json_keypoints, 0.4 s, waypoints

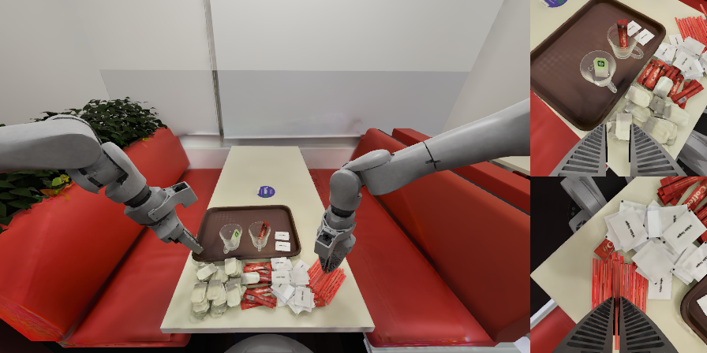R 282 -177 66, 0 -1 -100, 66 75 0, 5. L 294 235 157, 24 -28 -93, -76 -65 0, 33. Base. Camera -115 25 637, 87 0 -50, 0 -100 1
{"right": {"points": [282.1, -176.6, 186.1, 274.0, -186.8, 66.1, 290.4, -168.0, 66.0]}, "left": {"points": [265.3, 268.7, 268.1, 274.1, 218.1, 156.5, 314.3, 252.1, 156.7]}, "base": [0.0, 0.0, 0.000]}

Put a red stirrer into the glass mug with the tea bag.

{"right": {"points": [281.3, -175.4, 188.9, 273.7, -184.6, 68.9, 288.7, -167.5, 68.8]}, "left": {"points": [265.4, 268.5, 268.0, 274.1, 218.0, 156.3, 314.4, 252.3, 156.5]}, "base": [0.0, 0.0, 0.001]}
